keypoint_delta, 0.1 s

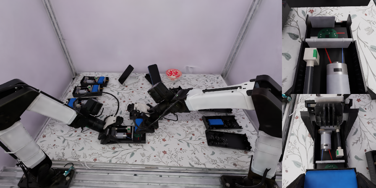R -18 540 395, -70 71 2, 3 1 100, 73. L -118 622 396, 79 62 -2, -3 0 -100, 84. Camera 643, -1 67 74, 100 1 0

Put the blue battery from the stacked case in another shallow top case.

R541478506492499532503497497 L493504491490511513485518485
